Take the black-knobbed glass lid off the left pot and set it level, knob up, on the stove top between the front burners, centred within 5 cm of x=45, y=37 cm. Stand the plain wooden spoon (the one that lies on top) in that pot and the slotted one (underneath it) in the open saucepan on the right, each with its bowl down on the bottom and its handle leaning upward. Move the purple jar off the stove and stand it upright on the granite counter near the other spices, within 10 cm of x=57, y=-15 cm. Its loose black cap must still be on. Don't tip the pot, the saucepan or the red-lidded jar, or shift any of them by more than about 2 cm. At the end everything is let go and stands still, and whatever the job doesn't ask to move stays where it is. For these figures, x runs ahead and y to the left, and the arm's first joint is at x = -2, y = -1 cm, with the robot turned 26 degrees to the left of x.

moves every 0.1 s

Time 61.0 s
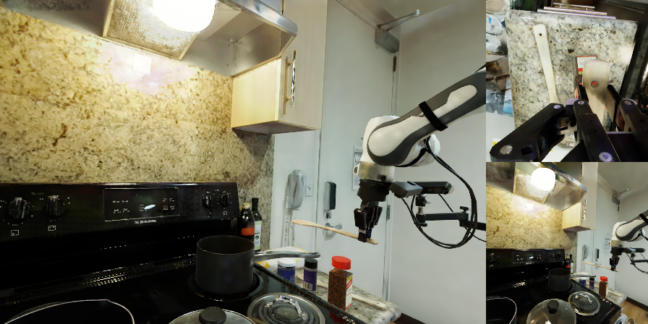C500 R589551429494599511425503434024e642452318

R453479513497484494490
R451480509497484494490
R450482504498483494490
R450484500498482495490
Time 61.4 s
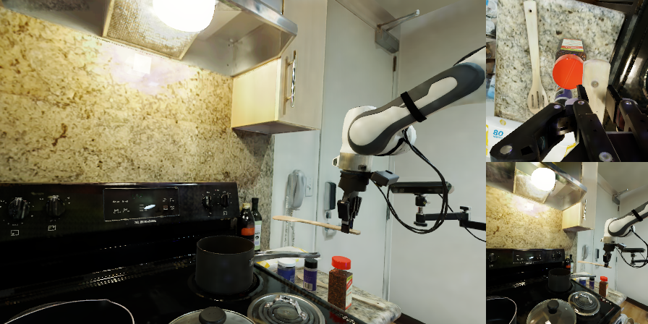C500 R576545429497599510435506425024e638451322

R451487494498482495490
R452489490498482495490
R453492485498482495490
R454495482498482495490
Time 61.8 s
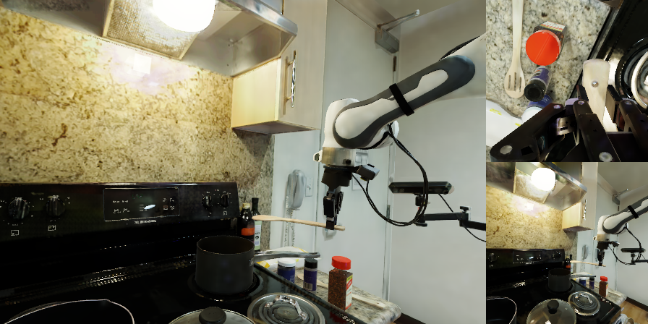C500 R563543424499600510447508415024e635451324

R455497479499482496490
R456498478499482496490
R457499477499482496490
R457499476499482496490
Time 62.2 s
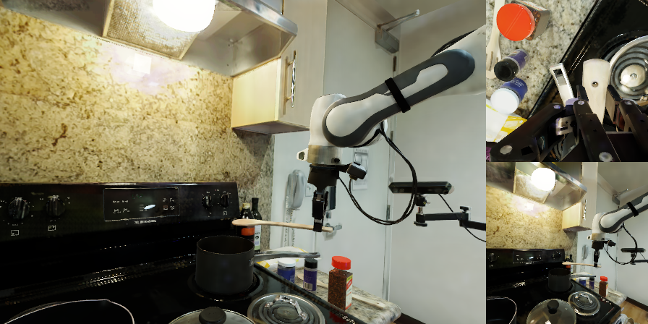C500 R551543416500599510461509408024e633451324

R457499476499482496490
R457499475499482496490
R456499475499482496490
R456499475499482496490
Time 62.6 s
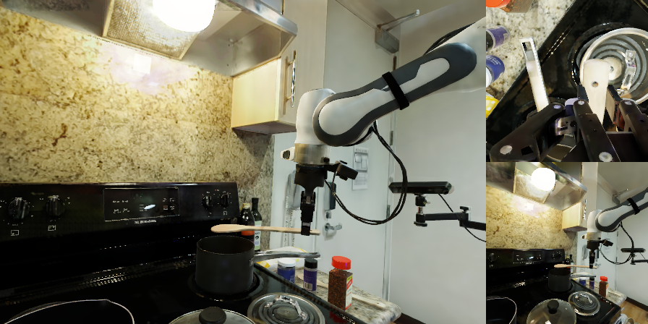C500 R540543407500599512476511404024e630451324

R455499475499482496490
R455500475499482496490
R455500475499482496490
R454500474499482497490
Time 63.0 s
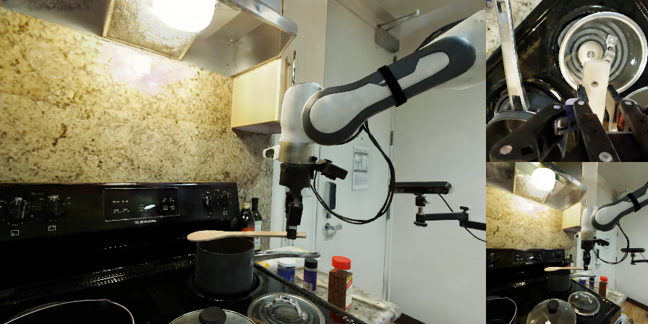C500 R529543398500599513491513401024e627452324

R454500474499482497490
R454500474499482496490
R453500474499482496490
R453501473499482496490
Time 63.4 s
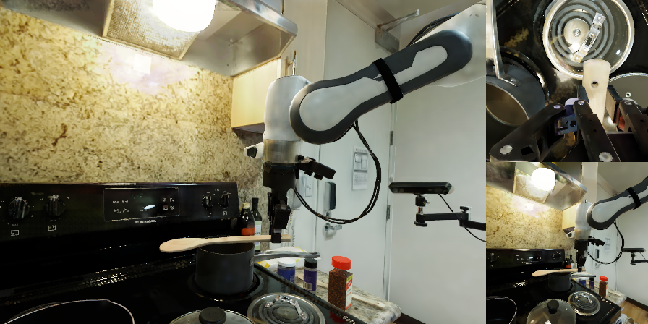C500 R518543390499599514507514401024e623452325

R452501473499483497490
R453501473499483497490
R453501472500482496490
R452501472500482496490
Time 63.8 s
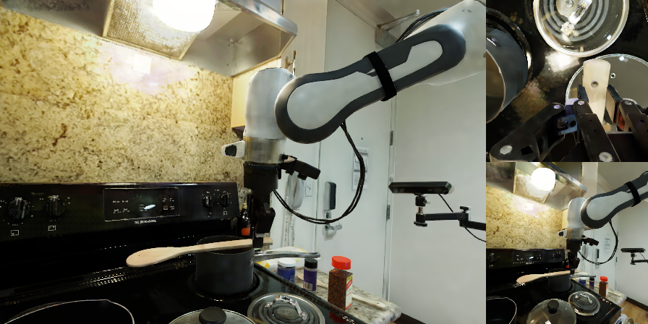C500 R507543381498599516522516404024e617453327

R452502471499482496490
R451502471499482497490
R452502472499482497490
R452502472499483497490
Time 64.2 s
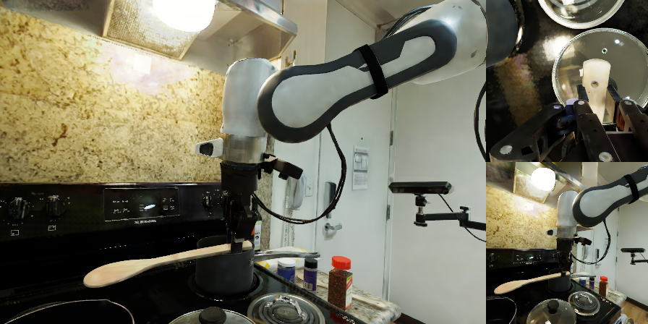C500 R495543372496598518536518409024e611455328

R452504472500483495490
R451506471500484494490
R452513474502487489490
R454519477504491486490
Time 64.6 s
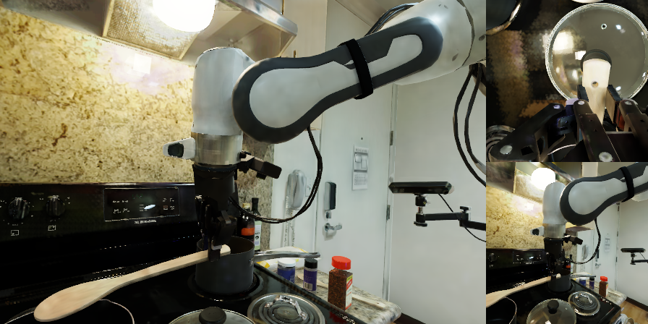C500 R486544365498598521548519414024e604458329

R462519484503494488490
R464520487503497487490
R469519490503499487490
R471516491503500488490
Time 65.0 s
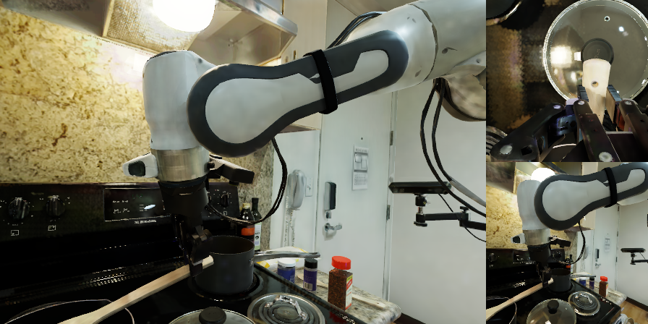C500 R478549360511595528555518419024e590465331

R473514491502501490490
R476513492502501491490
R479511494501501492490
R481510494501501492490
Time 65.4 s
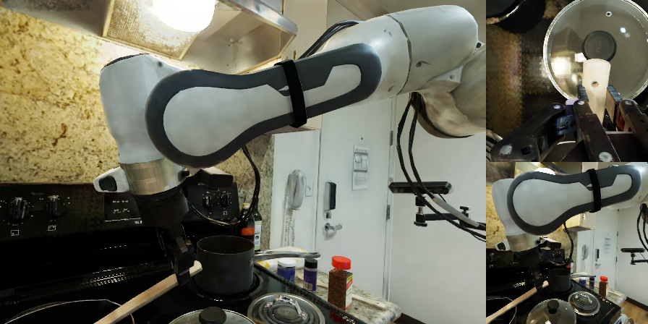C500 R474552358518593533557517419024e581472331

R483510495500501492490
R485509496500501494490
R485510496500501494490
R485510495500501494490
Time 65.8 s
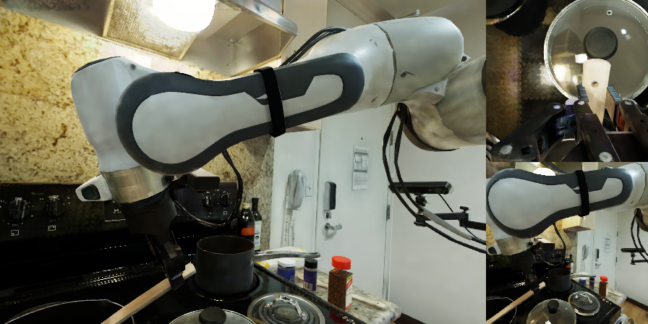C500 R472553357523591535557517420024e575477330

R487509496499501495490
R489508496498501496490
R492507498498501497490
R494506499498501497490
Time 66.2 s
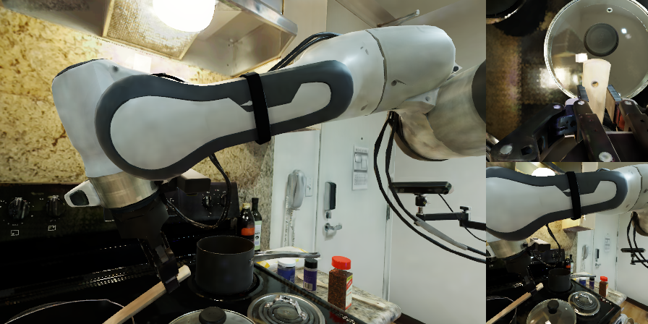C500 R470554356525590536557517420024e572481329

R495505499498500498490
R495506498497500498490
R495505499497500498490
R495503499
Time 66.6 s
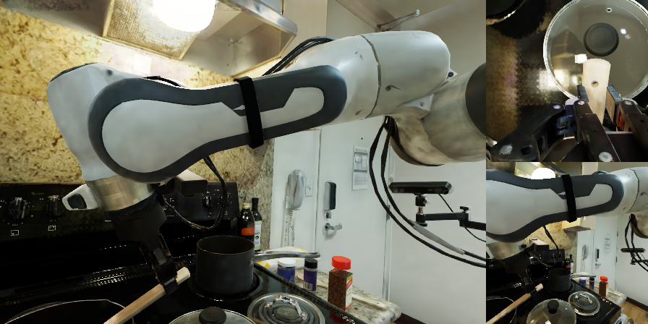C500 R470555357527589536557515419024e570483329

R496502498
R497500497
R499499497
R501498497
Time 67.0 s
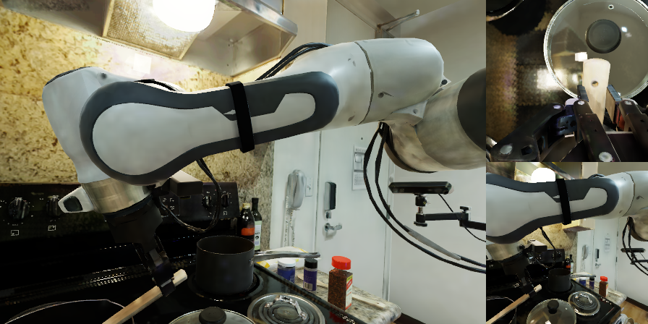C500 R468556357528590535557514419024e568485329

R502498498
R502498498
R502498499
R502497500
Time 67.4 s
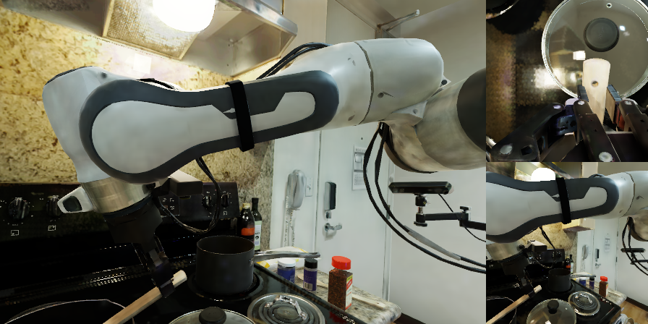C500 R468556356528590534557513419024e568485329

R502497500
R502497501
R502498501
R502498501
R502499500
R502500501
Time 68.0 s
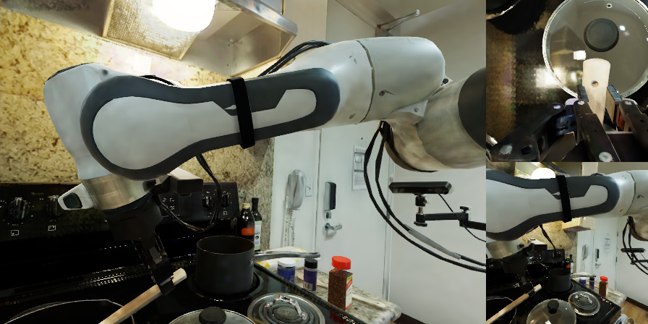C500 R468555356527590534557513419024e569485329

R502501500
R502502500
R502502500
R502501500
hold
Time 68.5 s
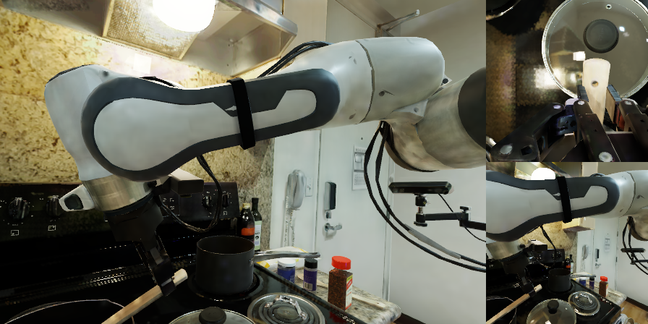C500 R469555356528590534557513419024e569485329

hold
hold
hold
hold
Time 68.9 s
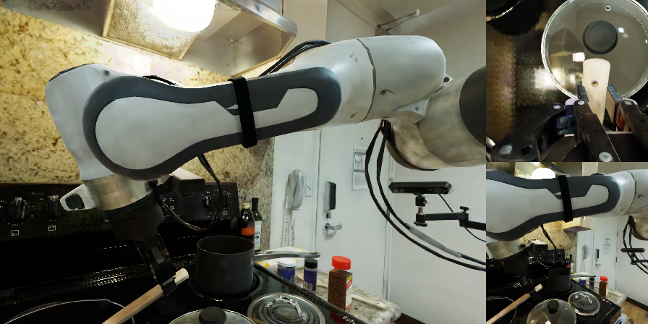C500 R469555356528590534557513419024e569485329

hold
R498501500
R498501500500500501521
R498501500500500501521
R498501500500500501521
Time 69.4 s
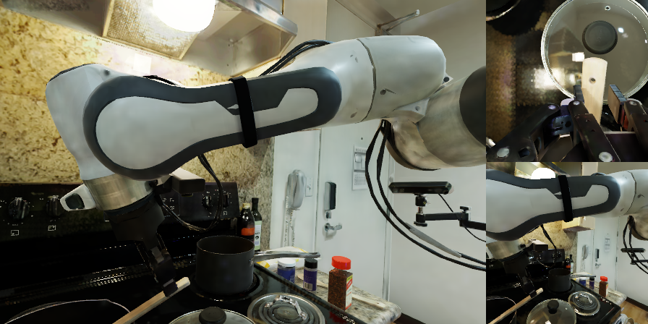C500 R469555356528590534557513419036e569484329

R498501500500500501513
R498501500
hold
hold
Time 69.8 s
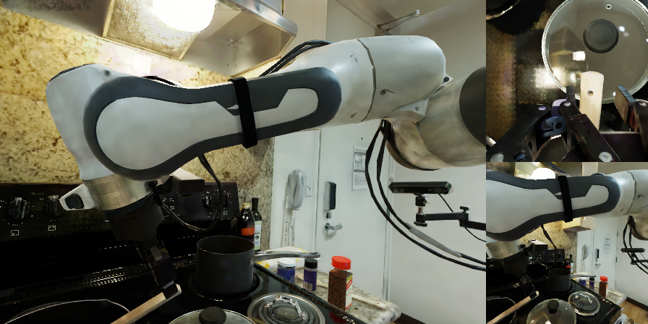C500 R469555356527590534557513419045e569484329

hold
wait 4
R499488499
R499475497
R505462502500503500500
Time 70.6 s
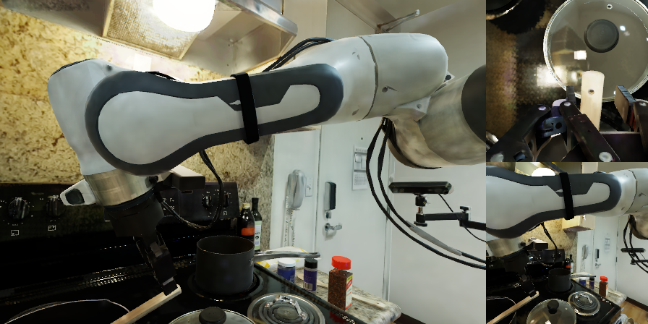C500 R468553356526590534557514419045e570483329

R513453506499505500500
R524461514499508499500
R533472522498510499500
R539486527498511499500
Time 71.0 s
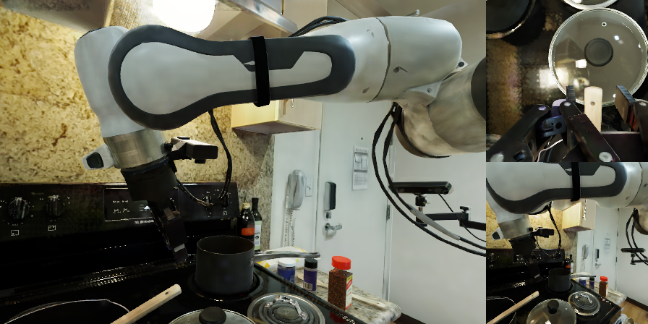C500 R473541360526591531551514415045e574479331

R544496530498512499500
R546501529498512499500
R544502529498511500500
R544502528499511501500
